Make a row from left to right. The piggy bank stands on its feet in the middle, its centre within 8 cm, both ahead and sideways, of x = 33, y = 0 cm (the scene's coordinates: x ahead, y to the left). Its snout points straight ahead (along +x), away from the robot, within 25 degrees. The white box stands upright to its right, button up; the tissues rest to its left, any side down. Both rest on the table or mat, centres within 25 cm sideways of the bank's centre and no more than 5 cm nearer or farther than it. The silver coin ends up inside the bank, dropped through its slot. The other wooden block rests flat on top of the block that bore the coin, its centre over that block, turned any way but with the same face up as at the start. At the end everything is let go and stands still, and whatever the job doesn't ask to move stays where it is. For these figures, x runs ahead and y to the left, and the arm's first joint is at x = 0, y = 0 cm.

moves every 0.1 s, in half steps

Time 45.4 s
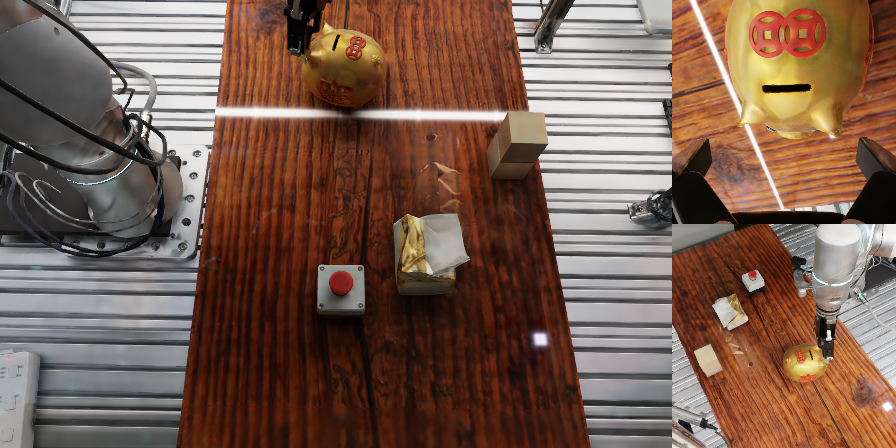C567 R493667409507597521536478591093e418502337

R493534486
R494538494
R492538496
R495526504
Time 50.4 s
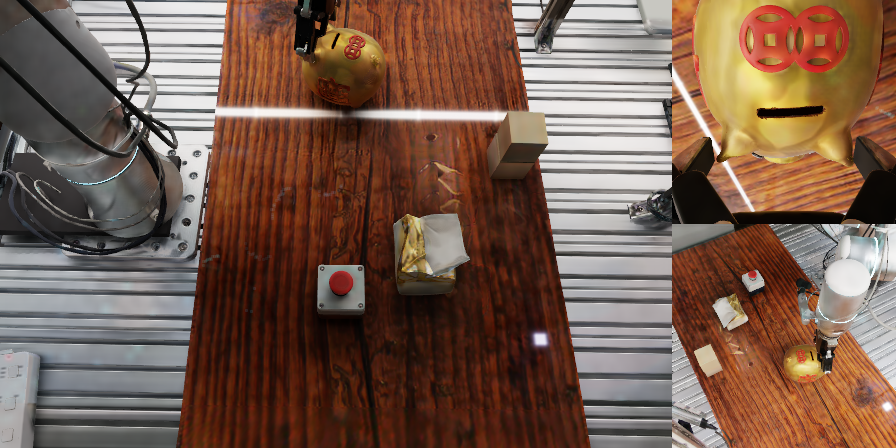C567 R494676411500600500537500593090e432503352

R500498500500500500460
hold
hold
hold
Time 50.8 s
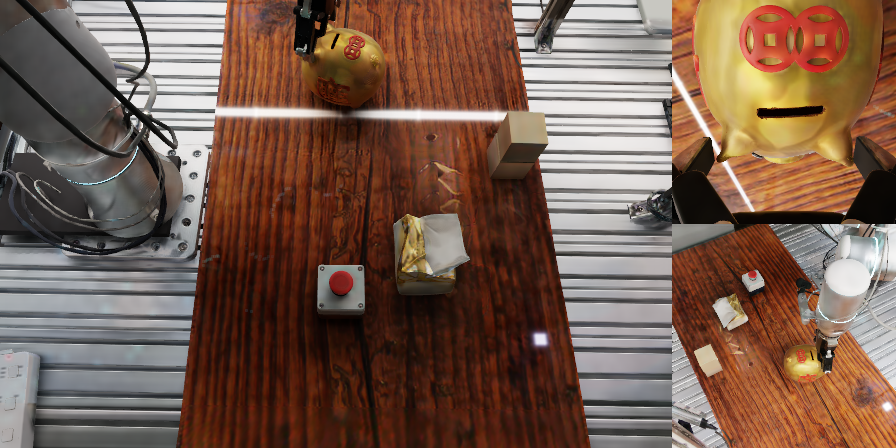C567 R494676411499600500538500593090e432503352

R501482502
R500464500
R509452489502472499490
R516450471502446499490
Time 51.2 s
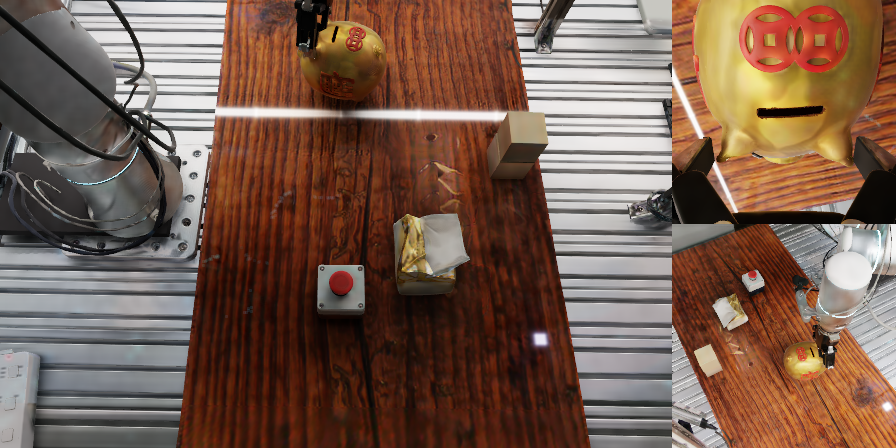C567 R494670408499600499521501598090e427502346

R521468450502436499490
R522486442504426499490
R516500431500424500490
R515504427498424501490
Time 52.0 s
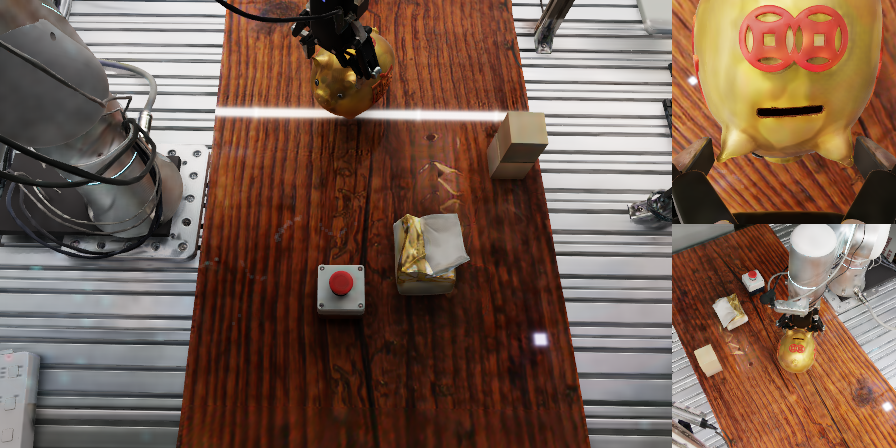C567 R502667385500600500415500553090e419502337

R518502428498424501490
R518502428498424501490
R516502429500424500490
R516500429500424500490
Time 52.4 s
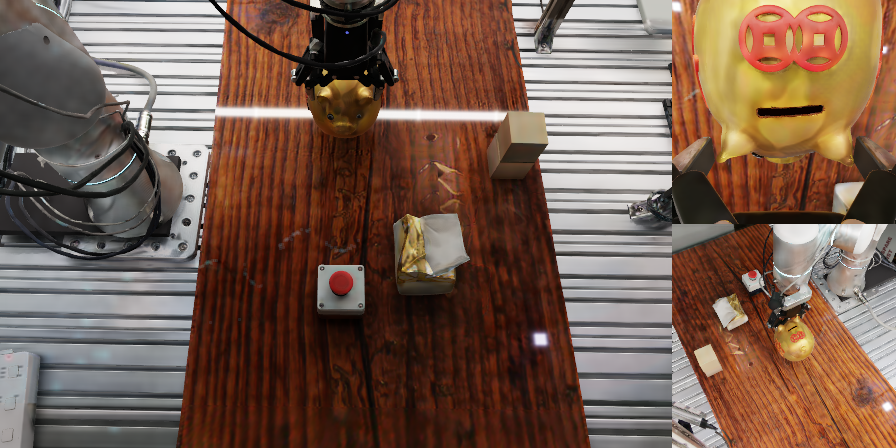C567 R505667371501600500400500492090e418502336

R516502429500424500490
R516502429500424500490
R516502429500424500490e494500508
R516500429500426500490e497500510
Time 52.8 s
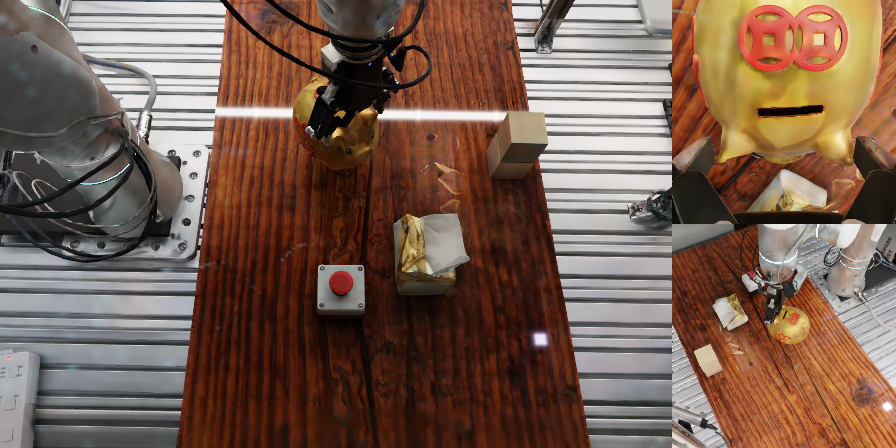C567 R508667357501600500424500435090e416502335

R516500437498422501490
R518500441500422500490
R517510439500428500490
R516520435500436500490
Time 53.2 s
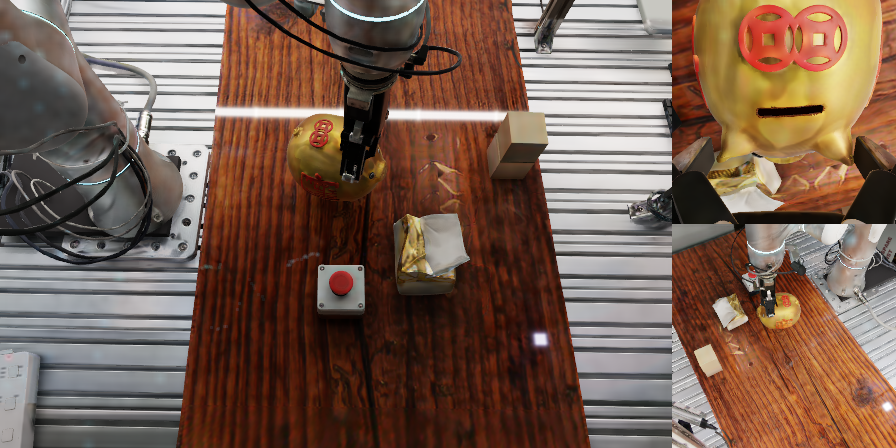C567 R512667346501600500475501403090e418502336

R506536456499460503490
R497548473499486503490
R492542488
R487530492
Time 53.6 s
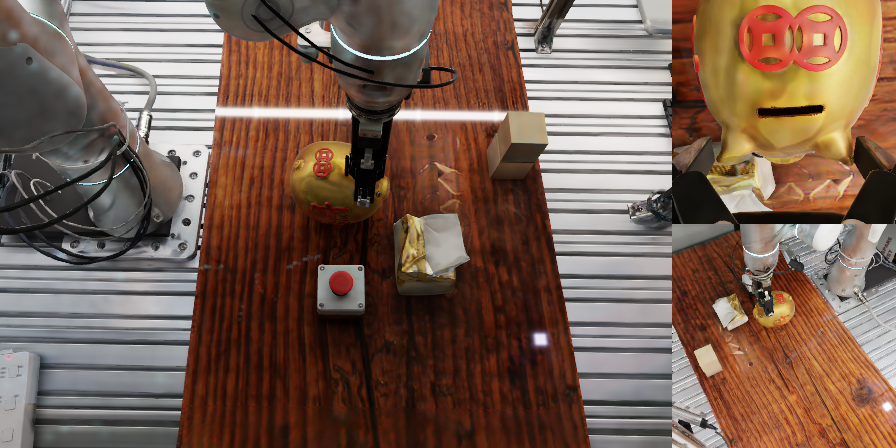C567 R513674342501600500488500401090e426502339

R492516496
R497506497
R497504497500500500514
R497502497
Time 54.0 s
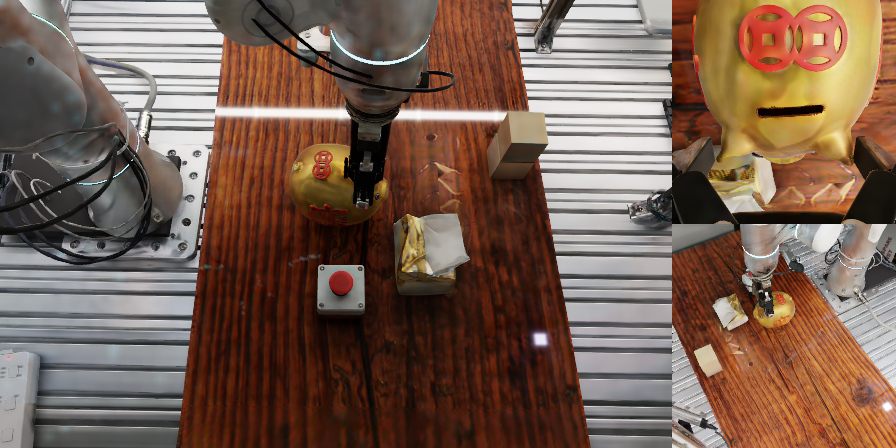C567 R513675342501600500488500401091e427502340

R497502497
hold
hold
hold
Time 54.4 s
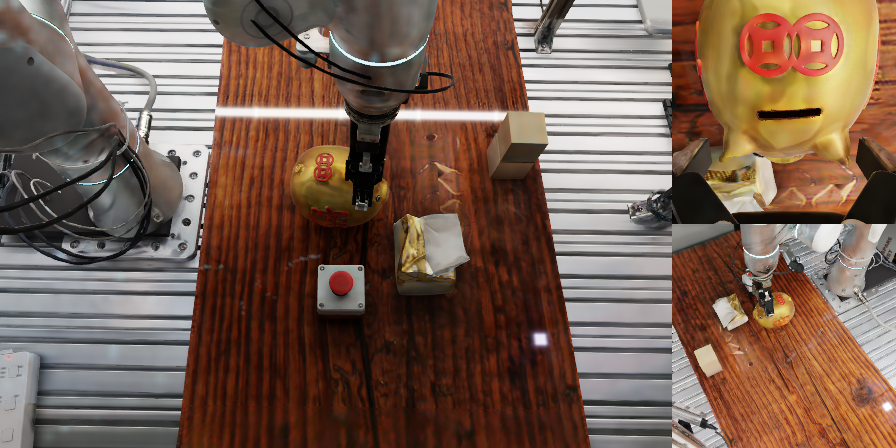C567 R513675341501600500488500401093e427502339

hold
R498484501
R498468501
R521442495499522498500
R540424488497544497500
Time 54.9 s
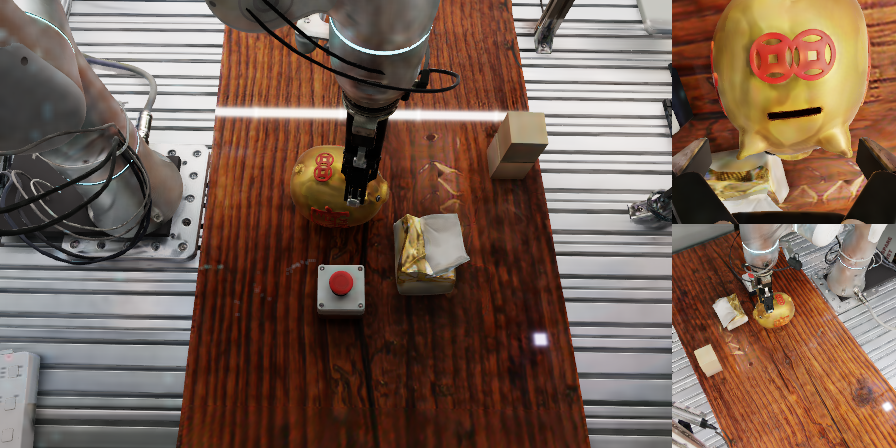C567 R511669340498600498475498403093e422502337

R561436481493562492500
R571456478490574491500
R560492473490576495500
R560512471490576495500
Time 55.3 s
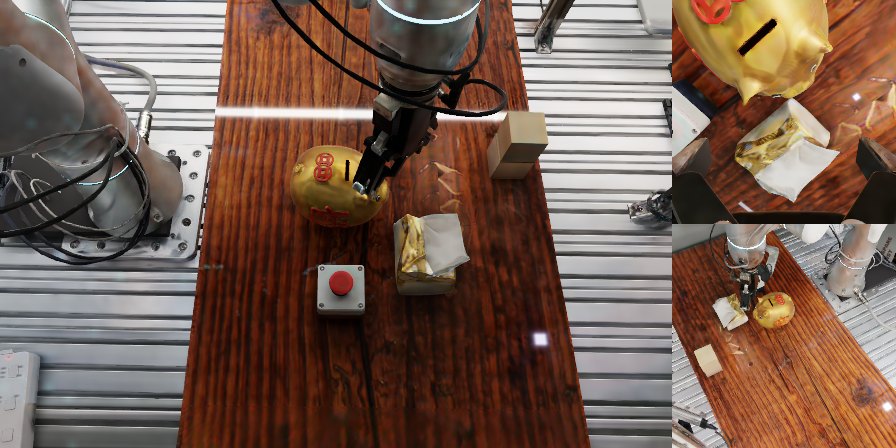C567 R522662336501600493433495426093e423502338

R557534470489576493500
R557546468489576493500
R547558471491570493500
R548564473491564493500
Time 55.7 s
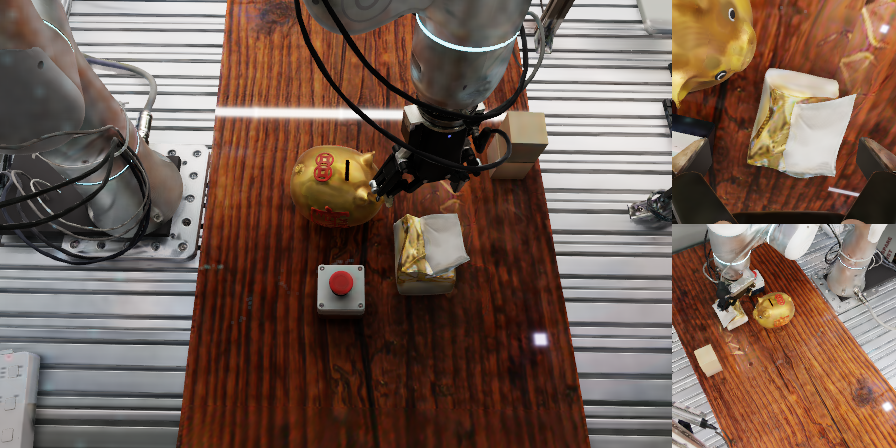C567 R534672329501599485402498482093e441505344

R530552481492544496500
R521538486495526498500e550518510
R513516495497510497500e522508497
R504506501
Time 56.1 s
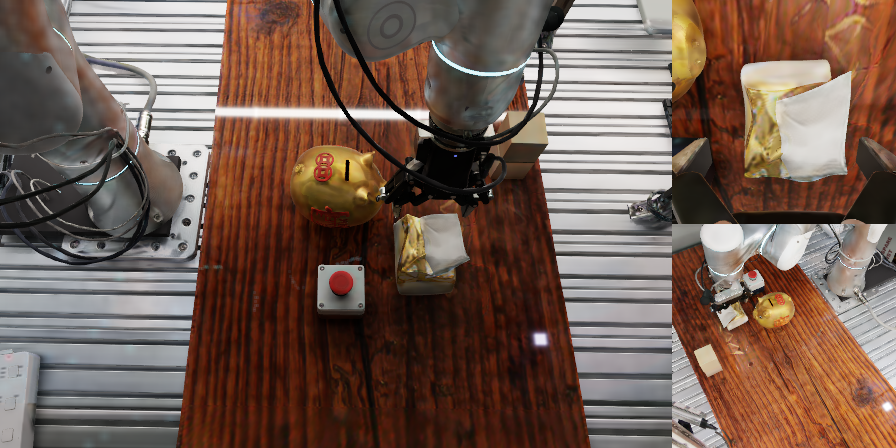C567 R537678326500598482400500500093e450508347

R502500506
R501500504
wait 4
R501506485508500499500
R500512468517500500500
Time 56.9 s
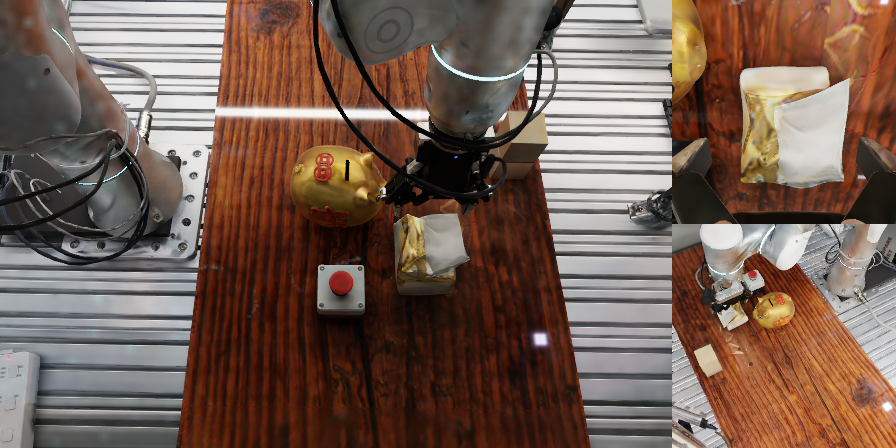C567 R538678327500599484400500497093e451508346

R498530446523504500500
R504546444527504499500
R502552463515506499500
R506550487504506499500
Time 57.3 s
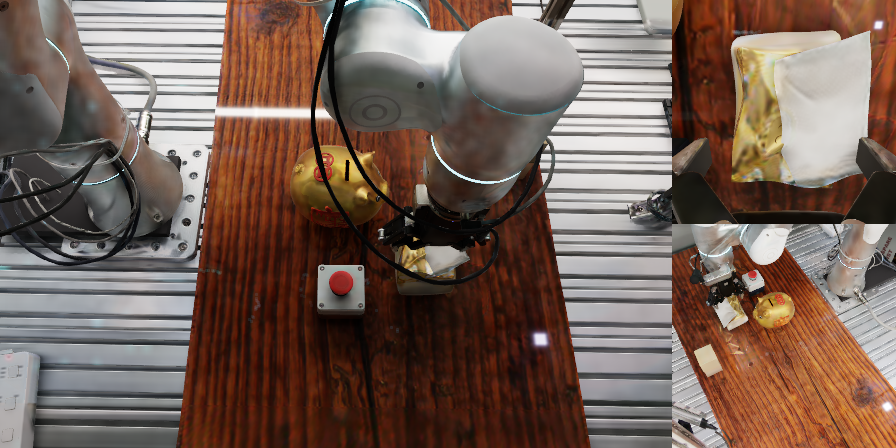C567 R538687316501600499400501500093e459512340

R501550510
R495552504
R494546500
R494540500
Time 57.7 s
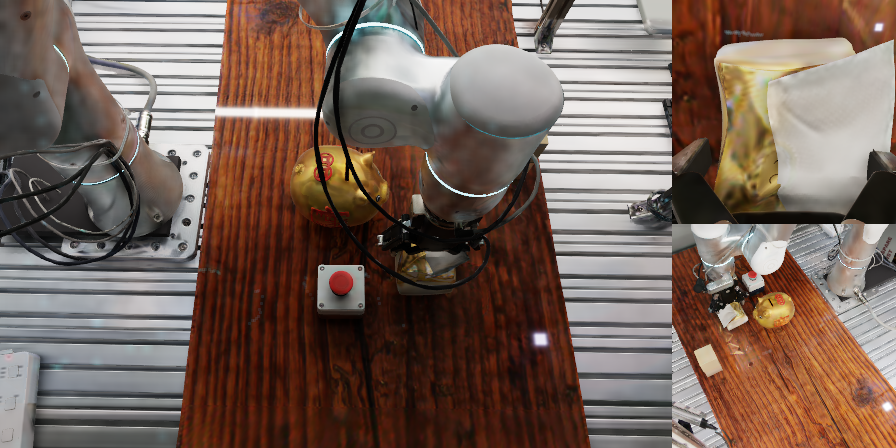C567 R538695317501600500400501500093e466516341

R498524501
R498510501
R503498501500500500460
R503494501500500500460
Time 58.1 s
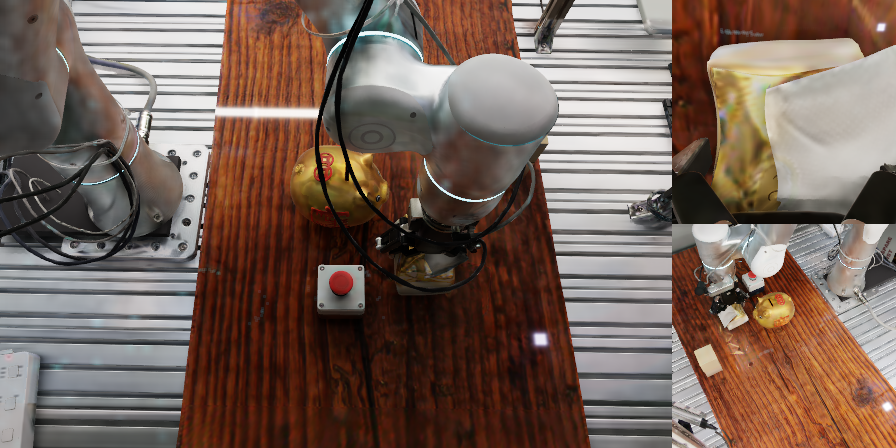C567 R537698317500600500400500500088e469517341

R503494501500500500460
R500498500500500500460
R500498500500500500460
R500498500500498500460
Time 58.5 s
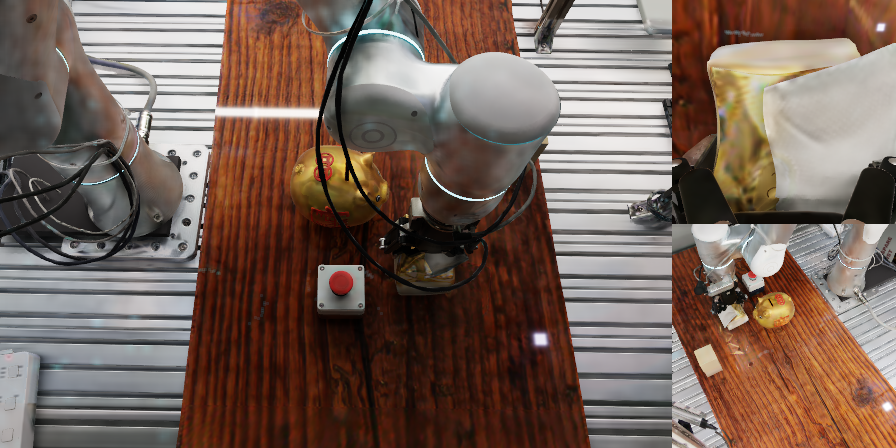C567 R537698317500600500400500500082e468517341

R500480500
R500462500
R505420502
R506386504
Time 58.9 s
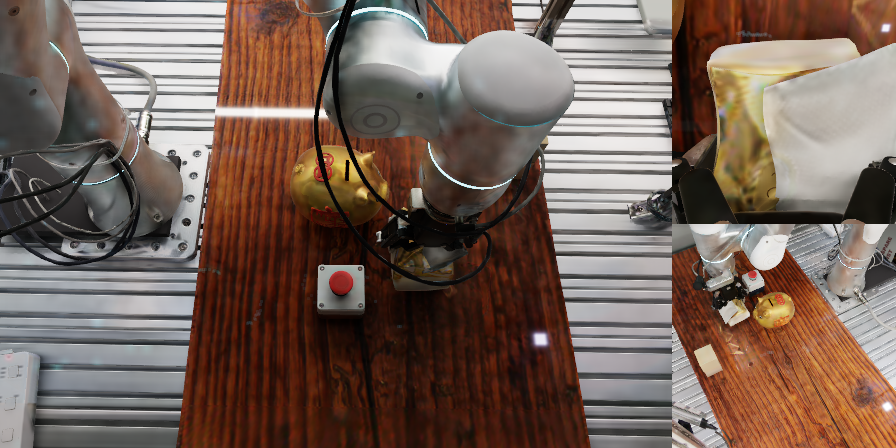C567 R535691317498600500400498499082e462513340

R501366527
R494362549
R471388586501500496490
R458414610
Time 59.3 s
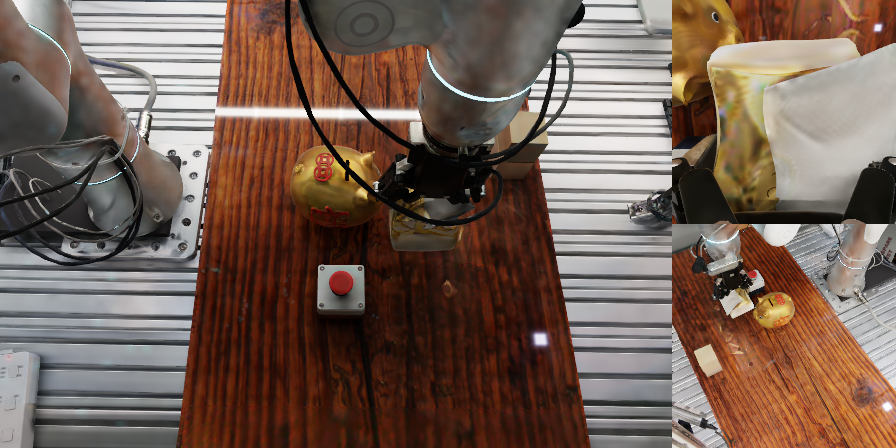C567 R531665328500600499400500503082e435504339

R439446629
R434462633
R430484634500496500490
R431500636
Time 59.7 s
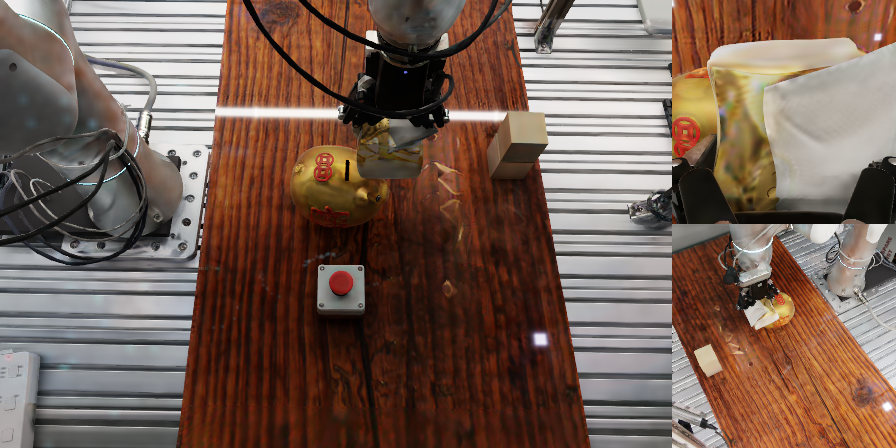C567 R521659351500600500400500504082e420502337

R429524632
R429540630
R430570617
R433592606499496503490
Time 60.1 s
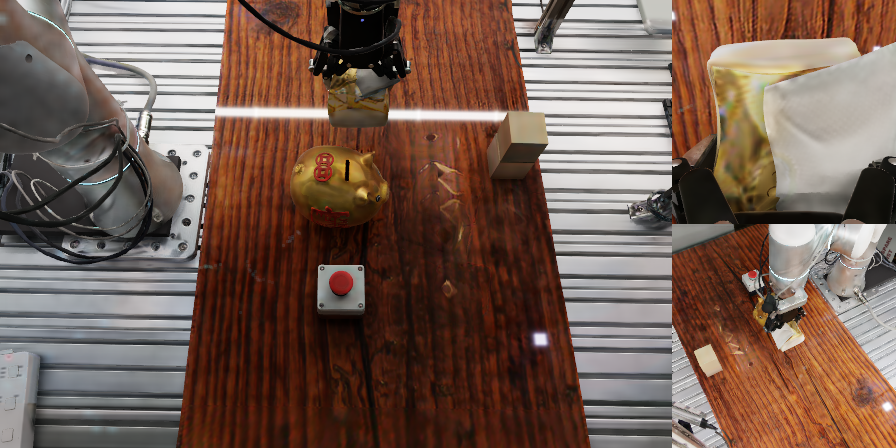C567 R511665377502600501400502504082e420502338

R444622564498496505490
R456642532498494505490
R464632500496498508490
R466612482494500508490e614538554
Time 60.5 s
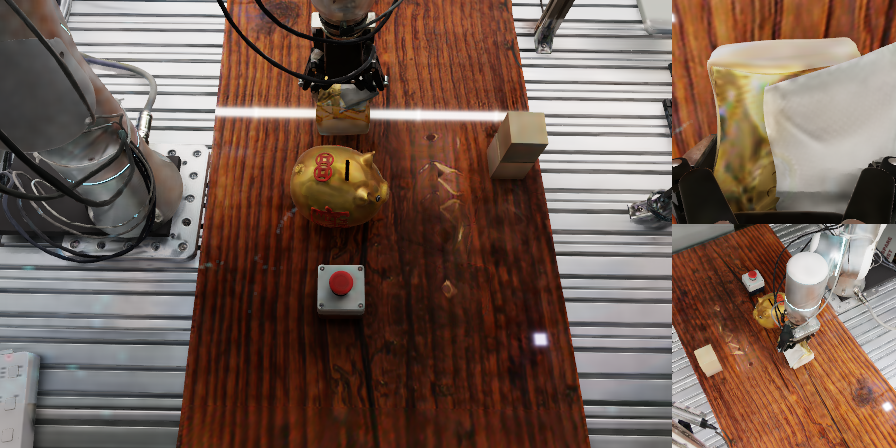C567 R505689388502600501400502502082e444506352

R483572482e577530533
R484546484
R490522491
R497508497
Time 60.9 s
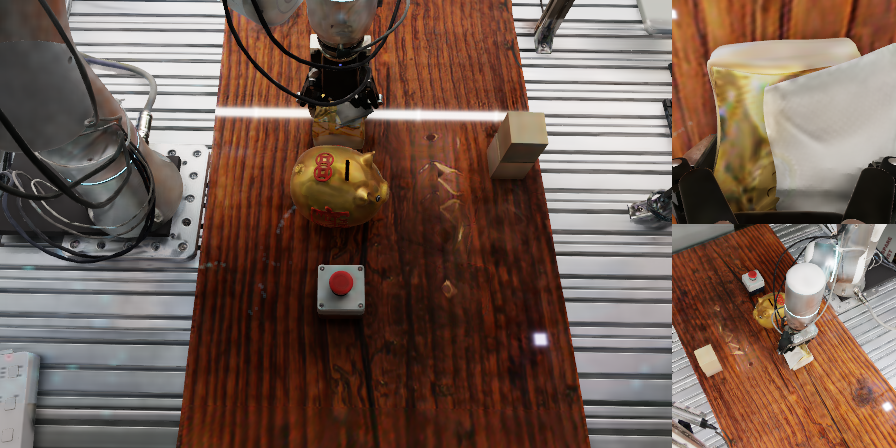C567 R503697386500600499400500503082e453510356

R499502498500498500514
R500500500500498500511
R500500500500500500511
R500500500500500500509
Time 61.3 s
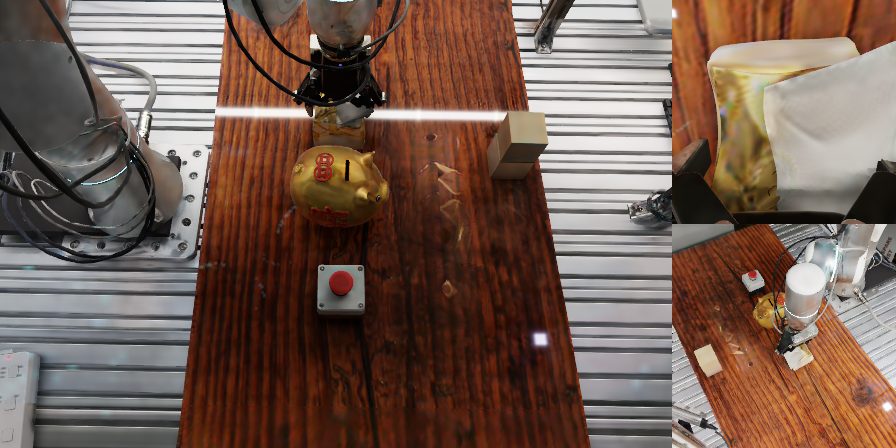C567 R503697386500600499400500502093e453510356

R500500500
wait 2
R500484500
R500466500
R505424507
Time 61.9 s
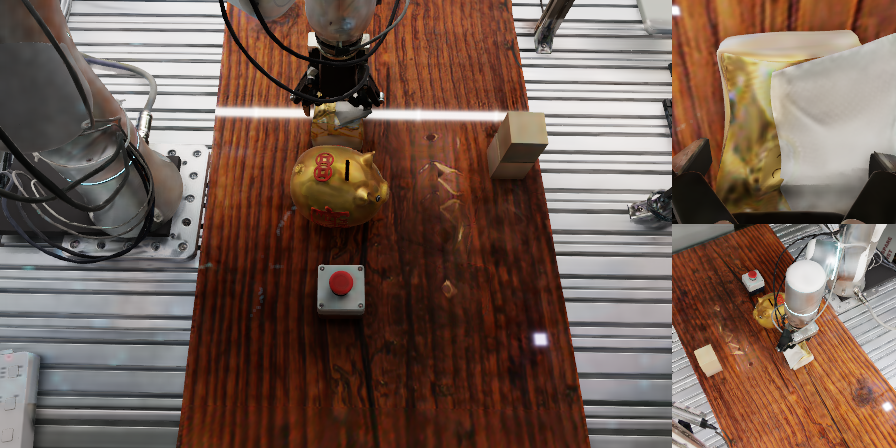C567 R501694384498600498400498503093e447508352

R508392512
R518362521504500494500
R523346524504498494500
R527348522506498492500
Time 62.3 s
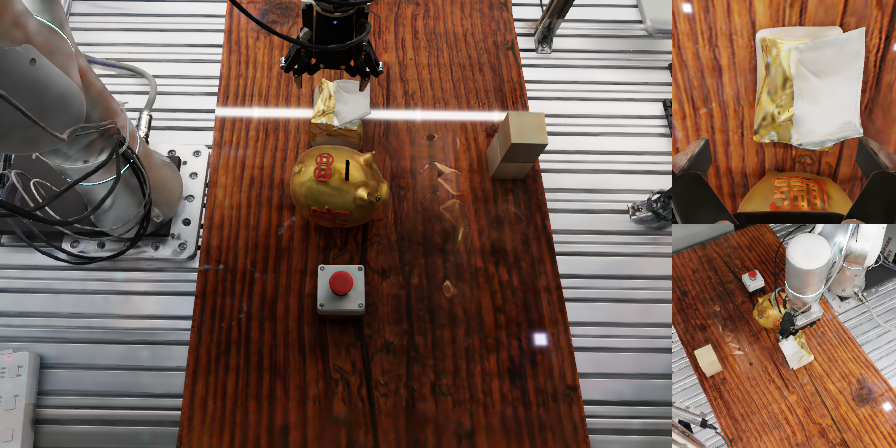C567 R500670383497600498400497502093e424502340

R529356522505500490500
R520394516504500492500
R518426515504500494500
R508464506
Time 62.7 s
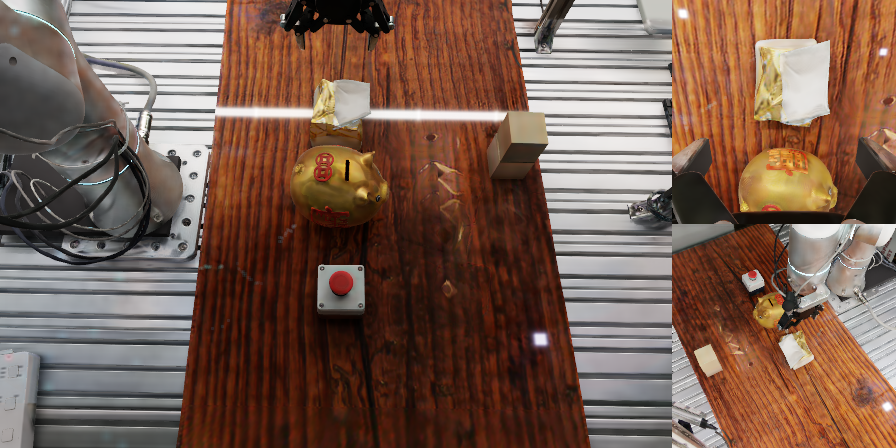C567 R502652386500600499400500502093e409502334

R508486504
R504496499
hold
hold
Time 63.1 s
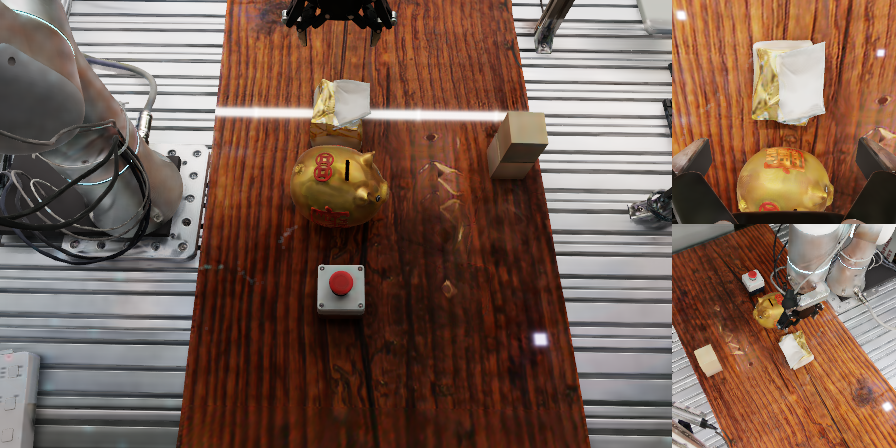C567 R503651386500600500400500502093e408502334

hold
hold
hold
hold
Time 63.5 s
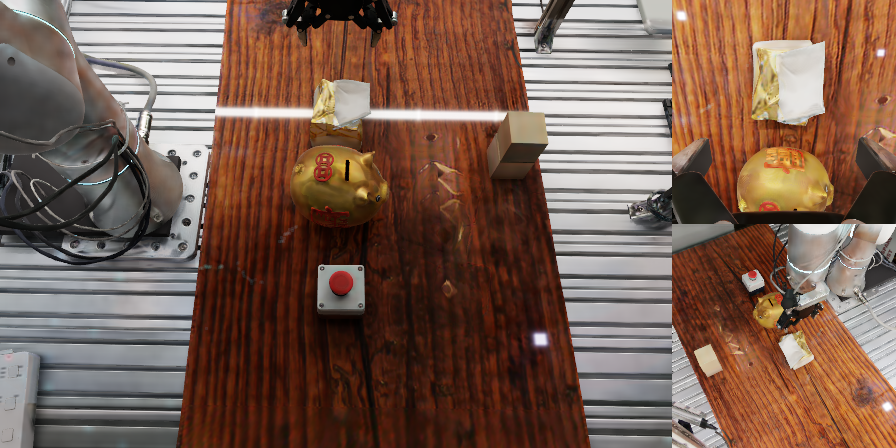C567 R503651386500600500400500502093e408502334

hold
hold
hold
hold
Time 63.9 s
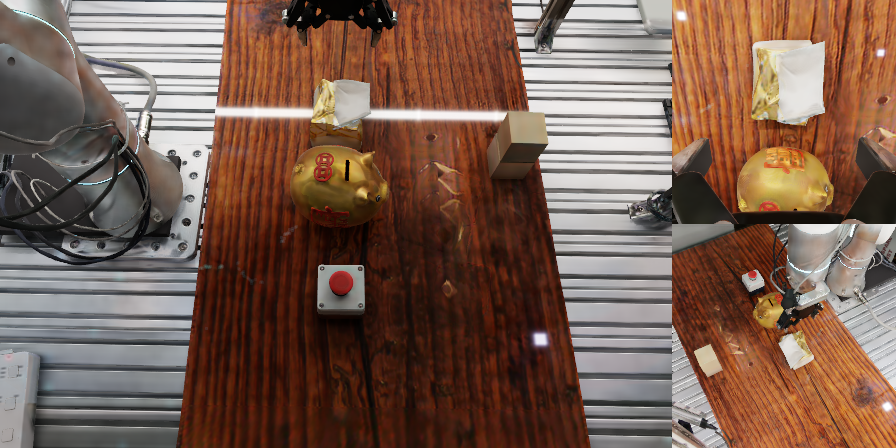C567 R503651386500600500400500502093e408502334

done
